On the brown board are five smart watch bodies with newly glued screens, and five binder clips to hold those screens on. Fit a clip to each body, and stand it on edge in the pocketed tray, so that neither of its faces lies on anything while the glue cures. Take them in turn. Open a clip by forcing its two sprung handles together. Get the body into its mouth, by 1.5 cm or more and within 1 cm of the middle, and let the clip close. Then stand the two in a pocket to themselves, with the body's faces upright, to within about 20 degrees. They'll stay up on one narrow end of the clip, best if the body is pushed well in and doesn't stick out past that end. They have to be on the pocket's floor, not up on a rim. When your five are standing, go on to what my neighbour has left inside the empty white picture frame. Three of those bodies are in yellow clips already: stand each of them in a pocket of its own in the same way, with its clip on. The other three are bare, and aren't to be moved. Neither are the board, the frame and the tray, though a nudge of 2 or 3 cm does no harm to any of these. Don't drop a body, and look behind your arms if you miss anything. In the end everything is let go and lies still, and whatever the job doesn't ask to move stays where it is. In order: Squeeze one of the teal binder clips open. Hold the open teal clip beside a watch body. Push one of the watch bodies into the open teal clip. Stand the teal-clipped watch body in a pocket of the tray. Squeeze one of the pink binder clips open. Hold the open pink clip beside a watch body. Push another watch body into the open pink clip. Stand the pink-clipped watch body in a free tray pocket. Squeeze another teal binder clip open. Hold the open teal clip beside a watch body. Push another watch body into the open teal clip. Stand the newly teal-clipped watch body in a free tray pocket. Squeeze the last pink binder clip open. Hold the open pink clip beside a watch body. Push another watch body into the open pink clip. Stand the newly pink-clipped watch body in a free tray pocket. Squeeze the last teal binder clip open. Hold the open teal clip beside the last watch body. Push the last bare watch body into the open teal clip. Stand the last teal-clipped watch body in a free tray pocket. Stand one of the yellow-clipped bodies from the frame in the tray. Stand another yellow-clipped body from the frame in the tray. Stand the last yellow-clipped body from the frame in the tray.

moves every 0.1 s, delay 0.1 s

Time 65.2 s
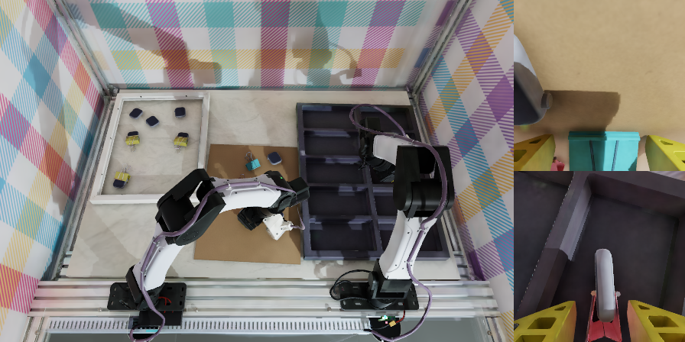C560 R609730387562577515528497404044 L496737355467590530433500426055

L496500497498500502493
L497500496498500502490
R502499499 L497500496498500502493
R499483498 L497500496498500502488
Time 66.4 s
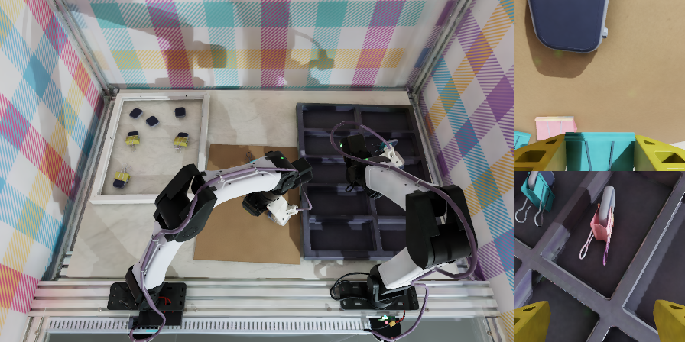C560 R587718374552573545555512418068 L498725360471593521445502416041

R428463499538477503500 L521473520486447467490
R427461499536482507500 L528478520483446466490
R427462496534485510500 L532481520480445465490
R427463495531488513500 L535478522477445465490
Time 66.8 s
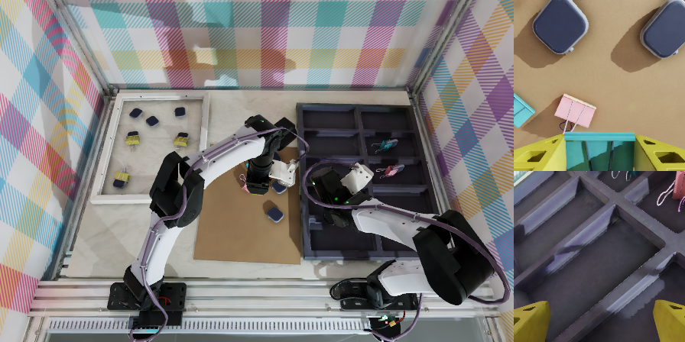C560 R562715369530557576578531446068 L501719369495600500495499400041

R427465493528490516500 L538475525476446464490
R428470492525491518500 L541471528473447464490
R428474490522491519500 L543469529472449463490
R432473497520492520500 L544467533472453464490
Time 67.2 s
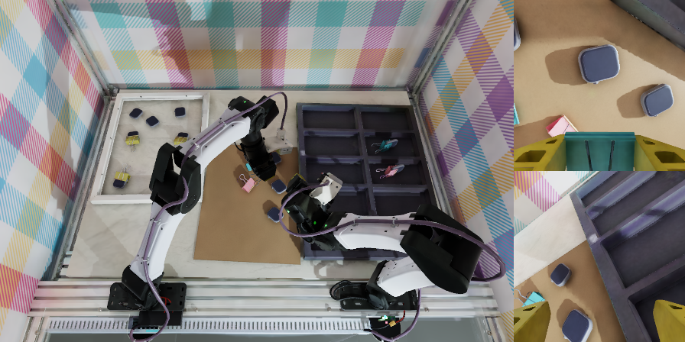C560 R536711364508541591583547471068 L507717376527594481544470415041

R433472503518492522500 L544465534474458464490
R451471521514496520500 L538467527484472472490
R466471532512499517500 L531469520493484479490
R480472527509500513500 L524472513499492485490
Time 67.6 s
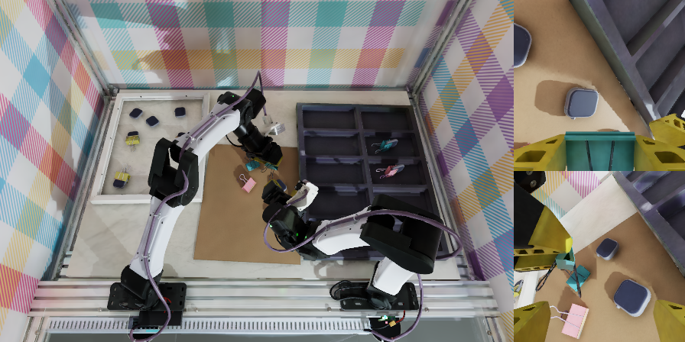C560 R519712365495532595580558484068 L514715382554580474563441450041

R487476519507500510500 L519475512503496487490
R488478509505498508500 L518477512505498489490
R489480507505498507500 L516478512506499490490
R489481506504498506500 L513480511506499491490
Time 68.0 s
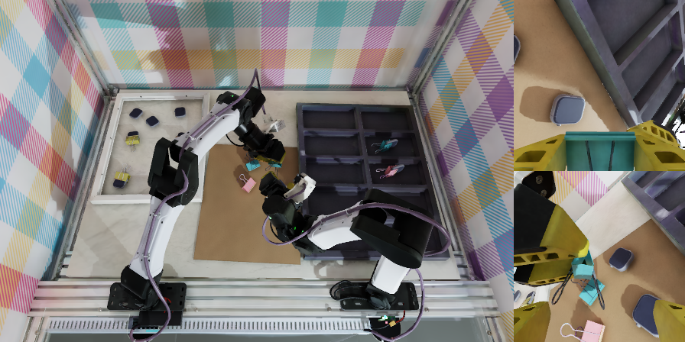C560 R518711369495529596577563485068 L516713383560576474562436455041

R490482506504499506500 L509485509506500493490
R492484505503499505500 L505490505504500496490
R495489503502500503500 L502492503503500498490
R499494501 L500494501
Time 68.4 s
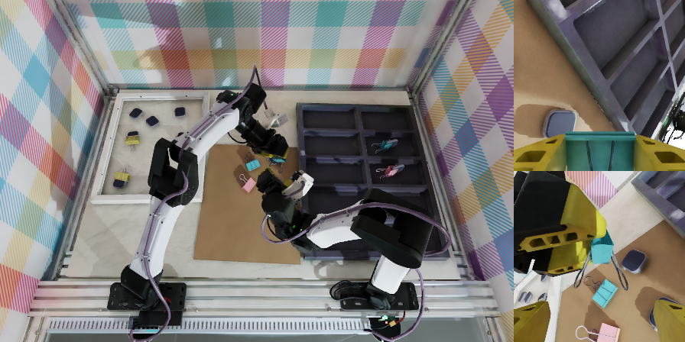C560 R516707370493526596574566488068 L519710385565573477558433454041

R500496501 L500494500
R501497500 L499495500
R501497500 L499495499
R500497500 L499495499
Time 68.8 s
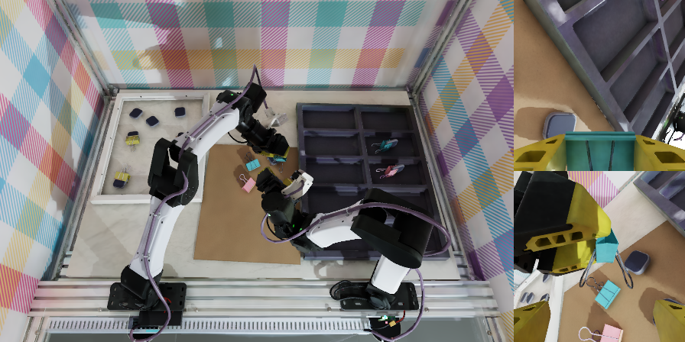C560 R515707370493525596574566488068 L519710386565572478558433453041

R501497500 L499495499
R500497500 L499495499
R501498500 L499496499
R501498500 L499498499
hold
L499503499
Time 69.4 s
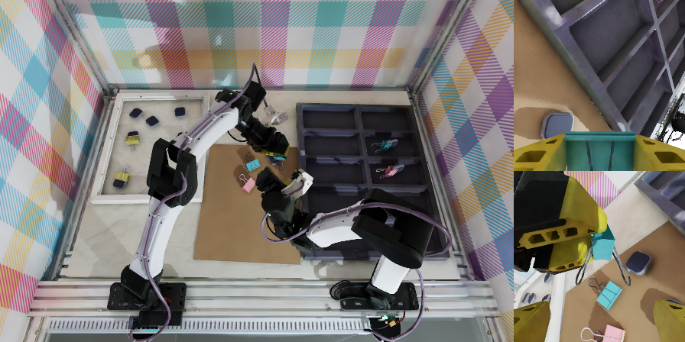C560 R515706370493525597574567488068 L519708386566572479558434452041

L499504499
L499504499
L499504499
L499503500
L499502500
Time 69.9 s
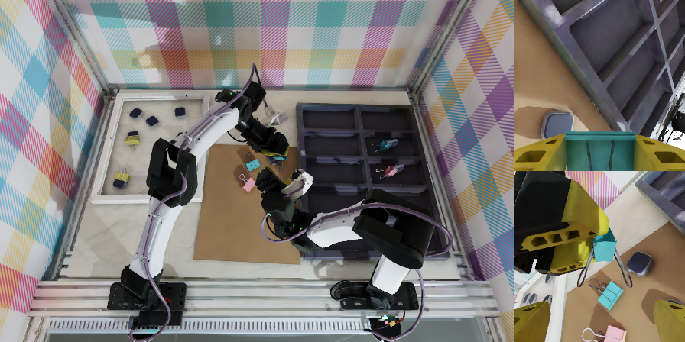C560 R515706370492525597573567489068 L519708385566572478558433453041

L499502500
hold
R498503509501500502500 L499502500
R496505518502499503500 L499502500
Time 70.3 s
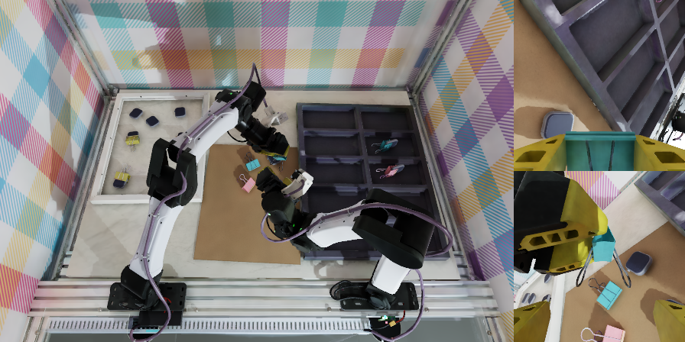C560 R515706371493525597574567488068 L519708385566572478558433453041

R495507523502499503500 L499502500
R493512523501499501500
R491512513
R491509506500497500500
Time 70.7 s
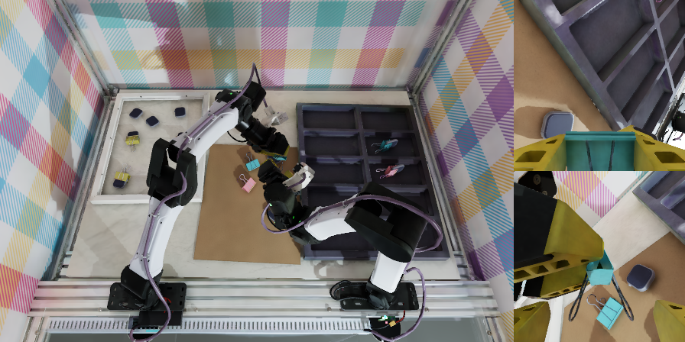C560 R517706377496524597572568487068 L519708385566572478558433453041

R492507501500496500500
R493508501500496500500
R493508500500497500500
R494509500
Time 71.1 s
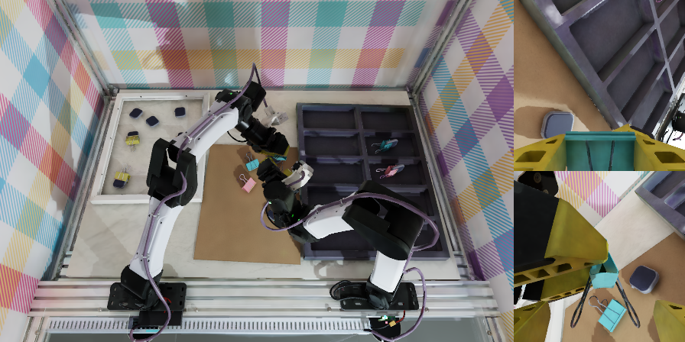C560 R516706378495523597572569488068 L519708385566572478558434453041

R495508500
R496505500
R497501499
R499500499
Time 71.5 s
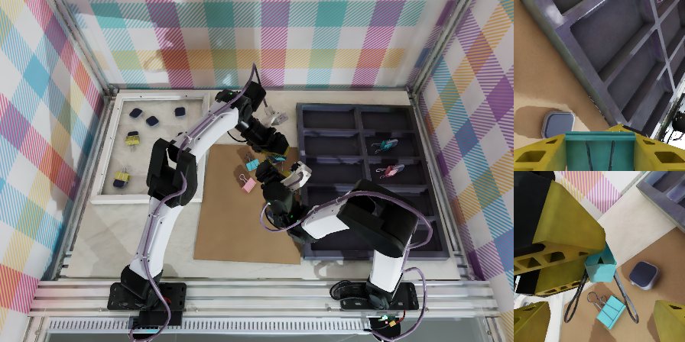C560 R515708378493523597572568489068 L519708386565573479558434453041

R500501500
hold
R500502499
hold
